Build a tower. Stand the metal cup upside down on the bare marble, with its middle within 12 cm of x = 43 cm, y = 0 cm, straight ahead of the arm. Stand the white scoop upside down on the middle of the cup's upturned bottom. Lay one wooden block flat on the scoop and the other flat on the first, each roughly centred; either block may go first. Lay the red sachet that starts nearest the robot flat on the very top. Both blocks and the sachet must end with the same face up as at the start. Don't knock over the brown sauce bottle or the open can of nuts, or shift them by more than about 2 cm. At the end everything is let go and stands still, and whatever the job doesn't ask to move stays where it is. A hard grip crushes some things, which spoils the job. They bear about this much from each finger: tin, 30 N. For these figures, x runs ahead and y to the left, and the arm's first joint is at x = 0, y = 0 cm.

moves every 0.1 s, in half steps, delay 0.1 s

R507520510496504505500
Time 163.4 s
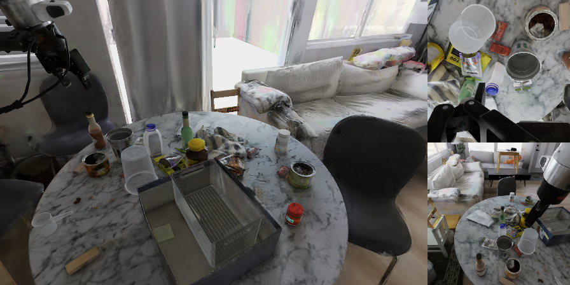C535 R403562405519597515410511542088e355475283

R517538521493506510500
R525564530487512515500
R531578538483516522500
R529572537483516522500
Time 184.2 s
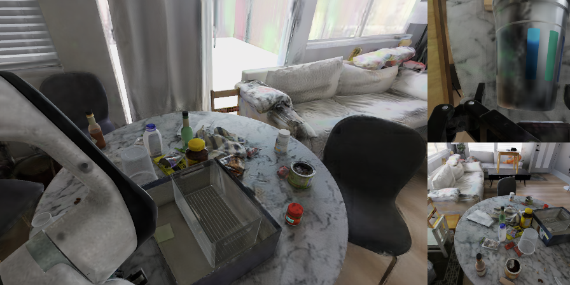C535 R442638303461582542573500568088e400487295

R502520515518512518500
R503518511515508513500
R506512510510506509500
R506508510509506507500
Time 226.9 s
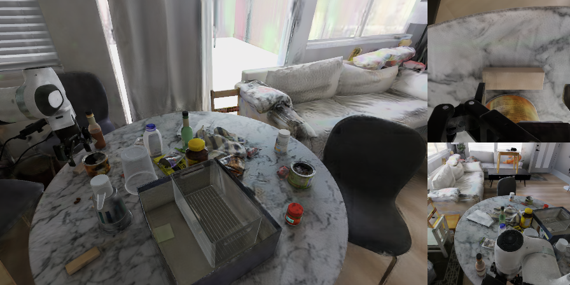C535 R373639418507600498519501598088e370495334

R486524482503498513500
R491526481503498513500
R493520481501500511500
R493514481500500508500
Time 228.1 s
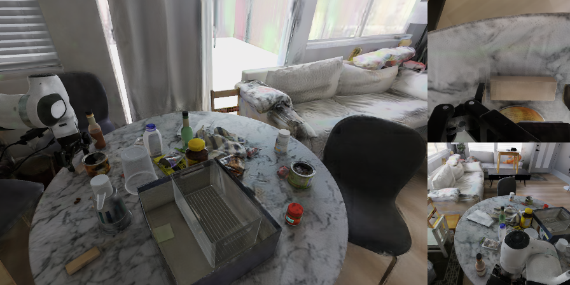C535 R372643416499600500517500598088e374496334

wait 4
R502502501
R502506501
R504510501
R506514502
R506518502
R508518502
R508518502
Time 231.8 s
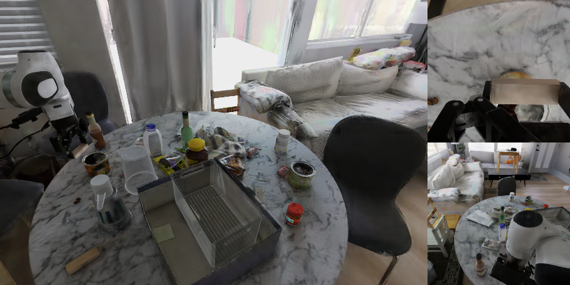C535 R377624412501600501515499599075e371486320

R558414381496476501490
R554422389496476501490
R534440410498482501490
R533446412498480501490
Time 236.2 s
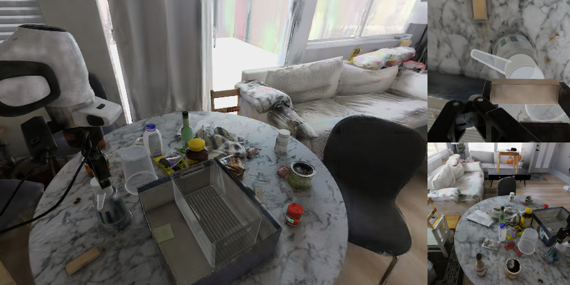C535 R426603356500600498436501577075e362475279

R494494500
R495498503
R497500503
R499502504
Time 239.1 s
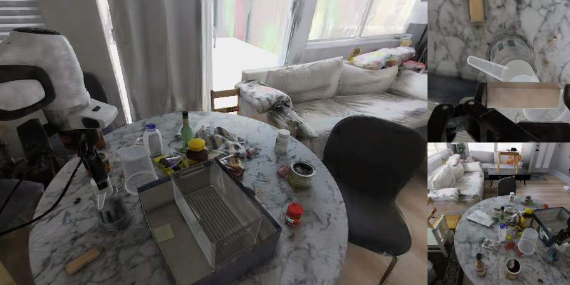C535 R424604356500600499436501576088e361475277

R439492431
R443514422496498505464
R451534417491496510464
R463540425488496511466
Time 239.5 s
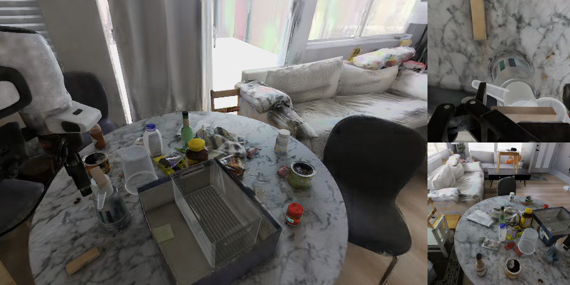C535 R417604349499600498435501576081e356476269

R477556427485496517476
R487564430482492520485
R496572434482492520494
R501578438484490518500
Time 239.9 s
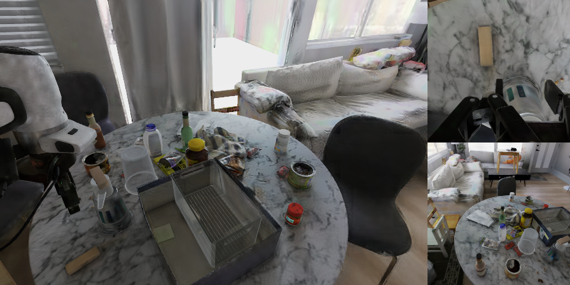C535 R413611340493599492435501576052e357476270

R505574447488492513500
R508570457493492509500
R508564463497494503500
R508558465499494502500
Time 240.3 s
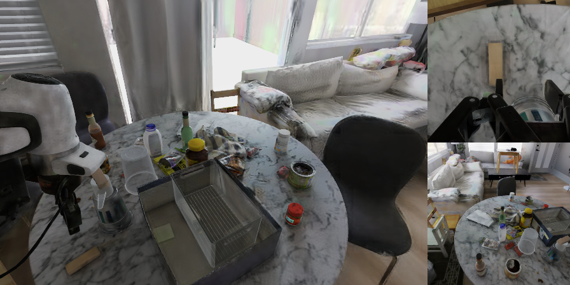C535 R413621334487598486434502575052e363475277

R505552466501494502500
R505546466504494501500
R505542468504494501500
R504542470
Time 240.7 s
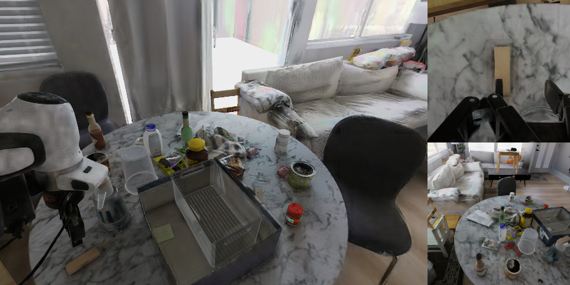C535 R414628331488598487433502574052e368475283

R504540470
R504542470504496499500
R504540472
R501536473
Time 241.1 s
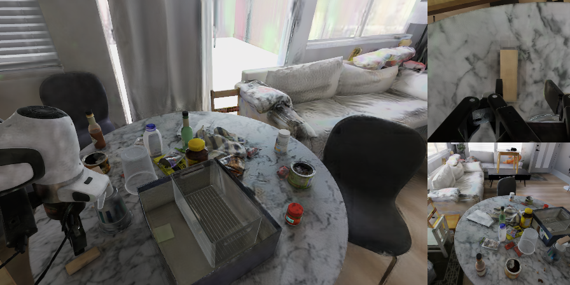C535 R415633328489599488432501574052e371476286

R500530477
R501522482
R501520484
R500520485
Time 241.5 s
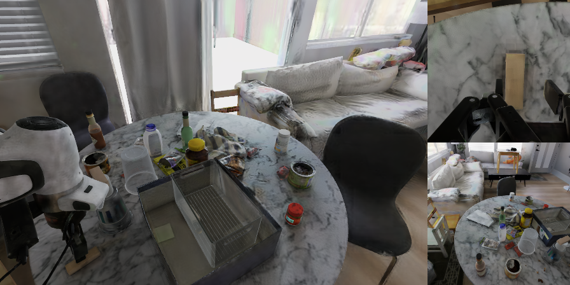C535 R415637326489599488432502573052e373476290

R500522485
R500522485
R497518487
R497514487
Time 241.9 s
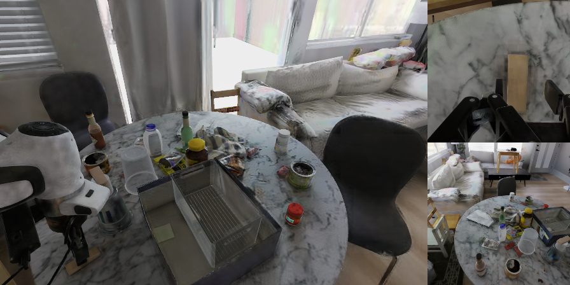C535 R415639326489599488432501573052e375477293

R498508491
R498504491
R498504493
R498502493
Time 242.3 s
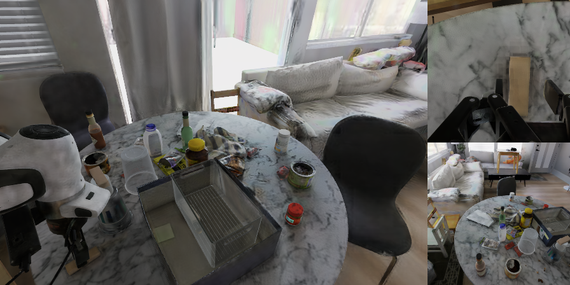C535 R415640325489599488432501573052e376477294

R498502493
R498502493
R497502497
hold
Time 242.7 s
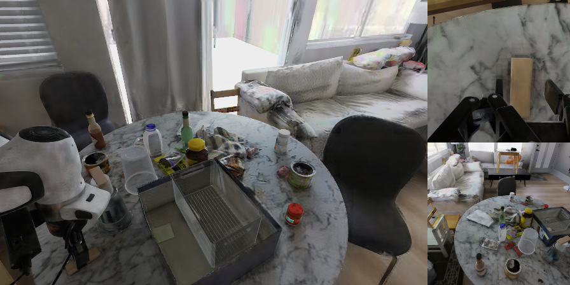C535 R415640324488599489432500573052e376477294

hold
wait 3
R502504499
R502510499
R501514498
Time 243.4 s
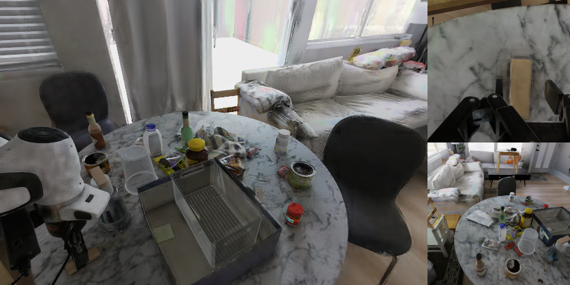C535 R415641324488599489432500573052e376477294

R501518498500498500500
R501518498
R501516498
R501514498
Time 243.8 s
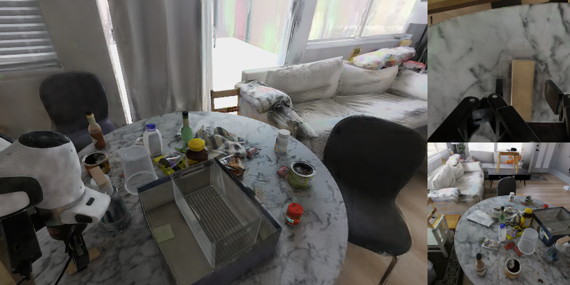C535 R415643324489599489431500573052e377478296

R500512500
R501508502
R501506504500496500500
R501504504
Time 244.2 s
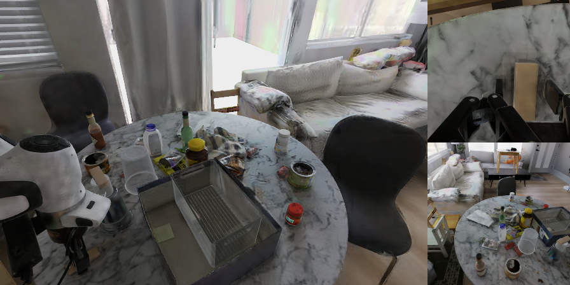C535 R415644323489599489431500573052e379479298

R500504506
R500502506500498500460
R500502506498498499460
R500502506498500499460
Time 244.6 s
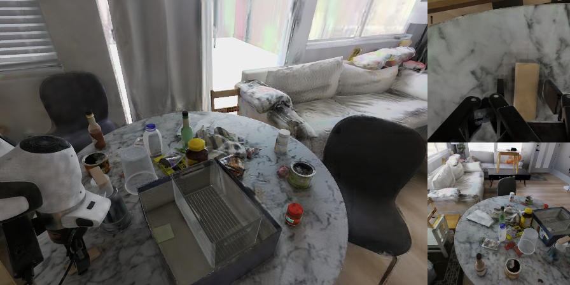C535 R415644323489599489430500572045e379479299

R501500504498500499460
R503500503498500499469
R503500503500502500476
R502500501498502499476
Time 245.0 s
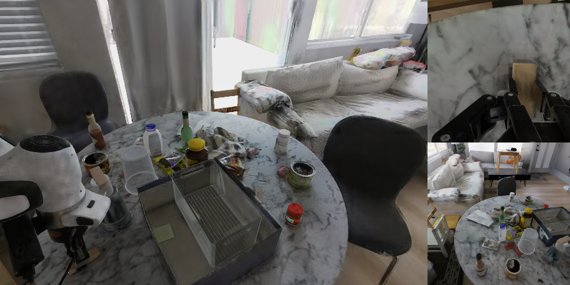C535 R415644324489599489430500571025e379479299

R502500499498502499476
hold
hold
hold
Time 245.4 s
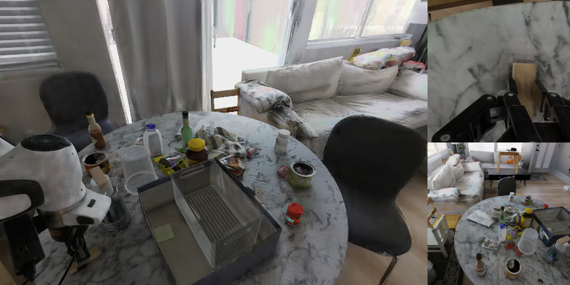C535 R415644324489599489430501572025e379479300

hold
R498478499499494504490
R496454501496488507490
R492416506495480511490
